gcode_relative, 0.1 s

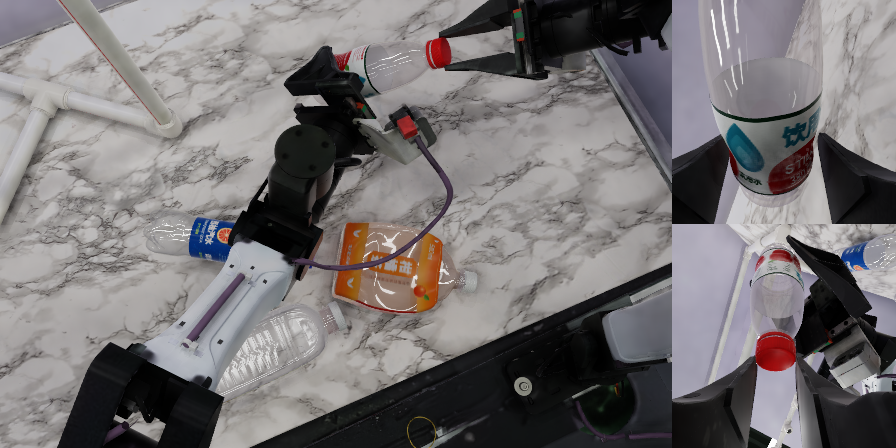R 380 -255 239, 40 69 -61, -91 24 -33, 31. L 441 -149 156, 66 -74 -13, -52 -32 -79, 71. Camera 135 -3 777, 22 -10 -97, -41 -91 0

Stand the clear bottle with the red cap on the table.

T1 G91 G1 X0.0 Y0.0 Z0.0 A0.0 B0.0 C0.0 S0.0
T2 G91 G1 X-3.2 Y-2.2 Z2.9 A0.7 B0.8 C1.5 S70.9
